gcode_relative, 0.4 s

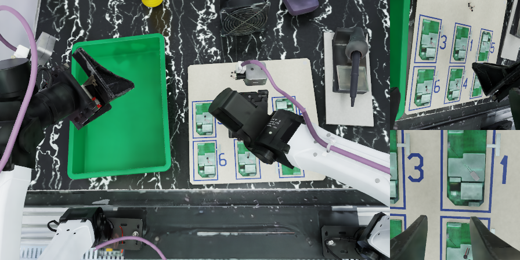R 262 -26 96, 63 11 -77, 9 -99 -7, 33. L 258 228 257, 68 -41 -61, 19 -71 68, 87. Camera 3 11 850, 29 9 -95, 4 -100 -8

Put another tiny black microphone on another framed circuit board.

T1 G91 G1 X57.1 Y8.0 Z-0.6 A-0.9 B0.3 C-0.8 S33.6
T2 G91 G1 X0.0 Y0.0 Z0.0 A0.0 B0.0 C0.0 S87.5
